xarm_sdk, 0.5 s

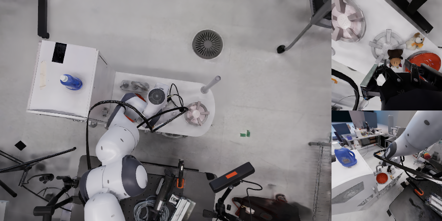R 624 44 53, 0 1 -100, -61 80 1, 66. Camera 470 -28 1474, 9 2 -100, 18 -98 0
arm.set_servo_cartesian([623.8, 43.7, 53.4, 179.6, 0.6, -142.8])
arm.set_gripper_position(638)

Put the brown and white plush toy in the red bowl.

arm.set_servo_cartesian([621.3, 43.2, 35.2, 180.0, 0.0, -143.6])
arm.set_gripper_position(389)
